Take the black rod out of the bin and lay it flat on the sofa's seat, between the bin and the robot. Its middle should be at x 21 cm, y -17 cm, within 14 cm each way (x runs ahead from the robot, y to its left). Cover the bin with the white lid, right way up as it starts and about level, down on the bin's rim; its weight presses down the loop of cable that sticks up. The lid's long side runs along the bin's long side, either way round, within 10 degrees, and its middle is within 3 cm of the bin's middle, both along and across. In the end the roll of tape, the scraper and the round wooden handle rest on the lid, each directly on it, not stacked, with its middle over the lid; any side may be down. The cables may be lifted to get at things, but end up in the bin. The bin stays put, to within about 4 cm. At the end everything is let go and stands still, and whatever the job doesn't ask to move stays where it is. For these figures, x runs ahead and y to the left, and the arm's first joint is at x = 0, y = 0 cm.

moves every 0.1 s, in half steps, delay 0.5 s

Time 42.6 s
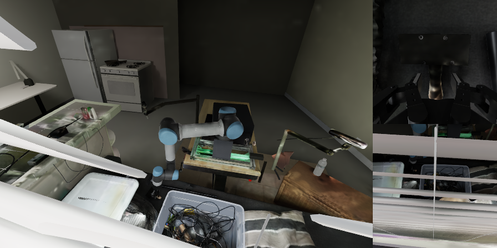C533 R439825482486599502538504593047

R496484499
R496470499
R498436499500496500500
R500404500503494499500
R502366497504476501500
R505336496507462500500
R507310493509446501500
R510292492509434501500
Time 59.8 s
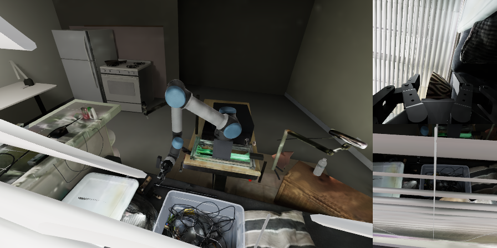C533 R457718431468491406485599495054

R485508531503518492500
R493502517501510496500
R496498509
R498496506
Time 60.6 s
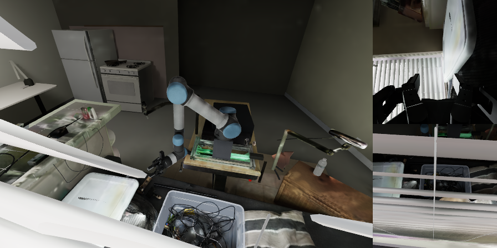C533 R441722449428502431505600498054

hold
hold
hold
R496508502
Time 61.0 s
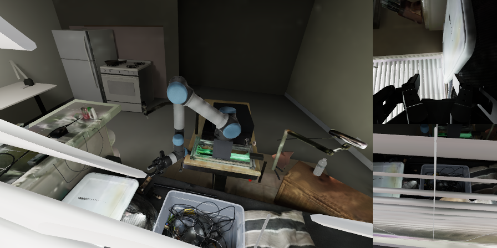C533 R441722450427502432506600497054

R489516505
R476542515
R463564524
R447590532
R438608540
R427604527
R420594509
R418568482
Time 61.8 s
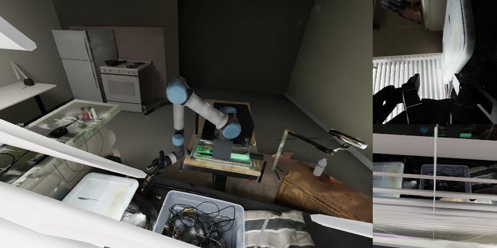C533 R440723451427502432505600497054

R417546459
R418528443
R420516433
R433510439
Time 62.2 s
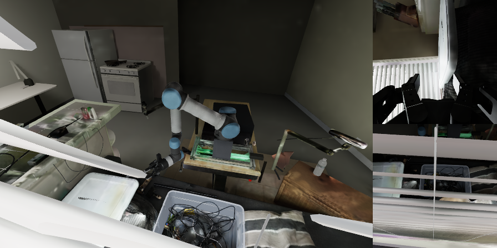C533 R433734454427502432505600497054

R446508448
R465508462500500500460
R479508477500500500460
R490508486500500500460
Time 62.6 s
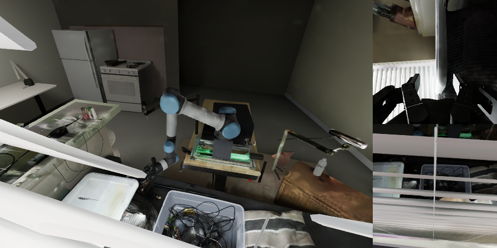C533 R423740451427502432505600497054

R496508492
R501508496501500498461
R501506496501500498477
R501506498500500500482
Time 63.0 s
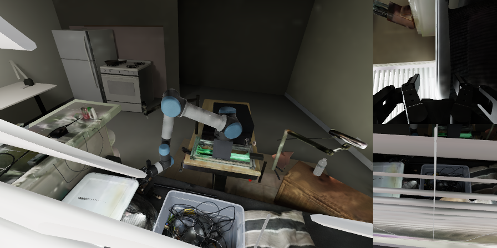C533 R415740445427502432505600497054

R501504498500500500482
R500502500500498500482
hold
hold
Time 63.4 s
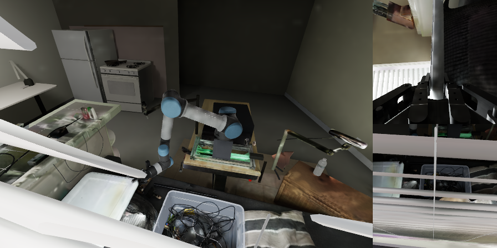C533 R414740444427502432505600497018

hold
hold
R499490502
R499482502
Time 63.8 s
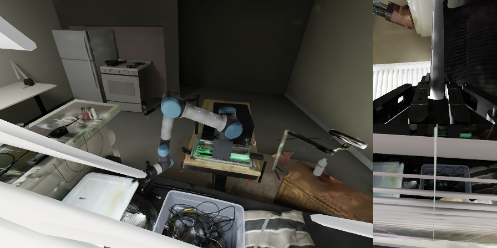C533 R415741443427502432505600497018

R500464500
R500446500
R499442502
R497442501
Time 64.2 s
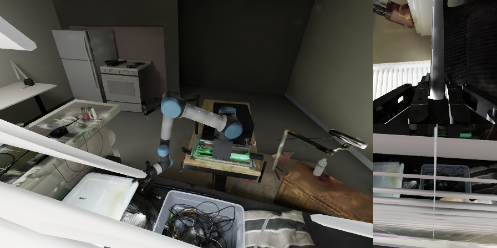C533 R415741443427502431505600497018

R497456501
R497468501
R497478501
R497484501
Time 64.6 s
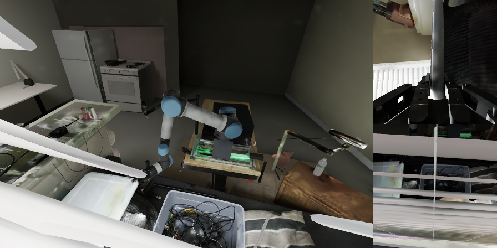C533 R415739443427503431506600497018

R497488501
R497494501
hold
hold
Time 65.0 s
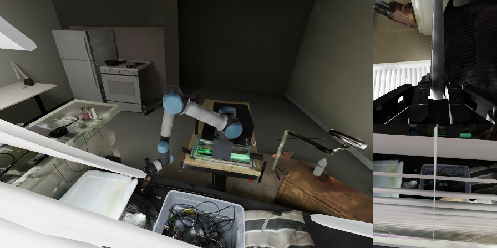C533 R415734443427503431506600497018

hold
hold
hold
R504494508
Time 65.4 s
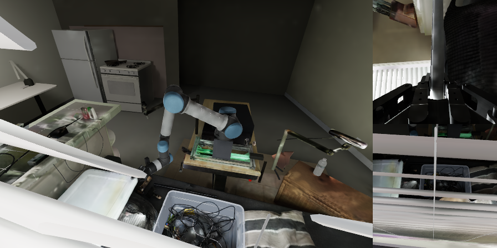C533 R415732443427502431506600497018

R508484517501500503490
R515460543503498507490
R520438571504494508490
R521428614503482509490
R519424649503472509490
R525440677503458507490
R530456695501448506490
R544474687501440503490
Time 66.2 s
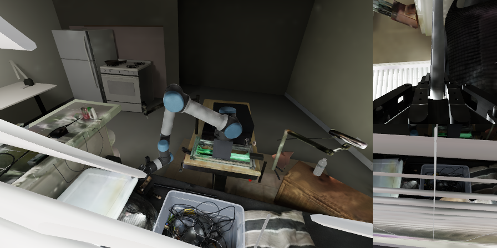C533 R415730446427502431505600498018

R557484676502436501490
R571492654502434501490
R580496637500432500490
R587500619501432498490
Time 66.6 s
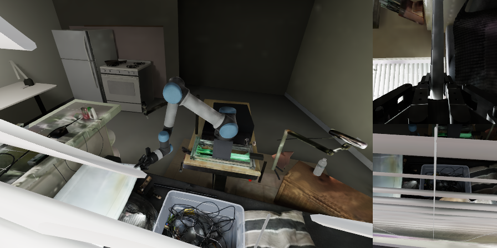C533 R417722461435500424501600499018

R592502608499430497490
R598502603499430497490
R602502600499430497490
R607500592499430497490
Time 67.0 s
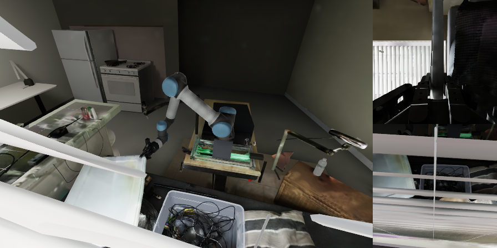C533 R423719482456500410499600500018

R611498583499432497490
R618496561499432497490
R621494541499432497490
R628492510499432497490
